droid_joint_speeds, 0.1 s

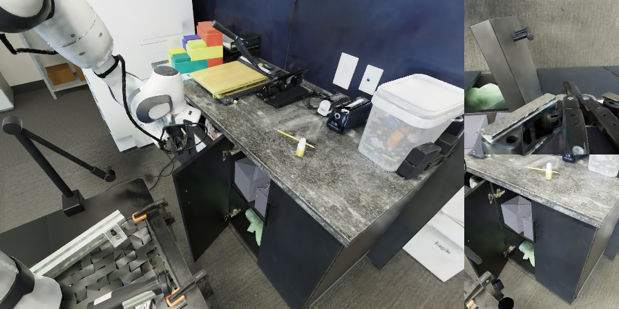R joints 47 37 -11 -117 27 157 11, 487 351 356, 1 11 -99, -6 99 11, 0. Camera 291 -361 984, 39 63 -67, 85 -52 0

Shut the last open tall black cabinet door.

[-0.15, 0.00, 0.06, -0.05, -0.02, 0.08, -0.08, 1.00]
